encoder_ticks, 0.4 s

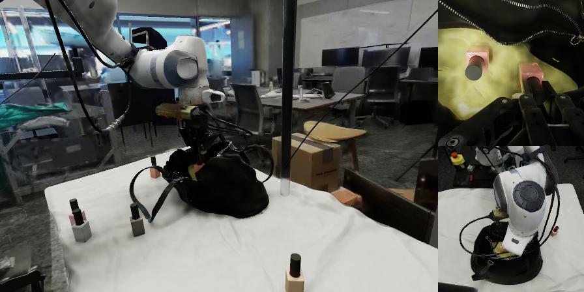R joints 6 35 13 -90 -8 125 3, 671 198 109, 0 0 -100, -30 95 0, 17. Camera 322 -468 395, 51 80 -32, 83 -55 -5
2119,2451,2190,1028,1952,3469,2079,17

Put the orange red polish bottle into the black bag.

2118,2454,2193,1033,1954,3466,2077,0
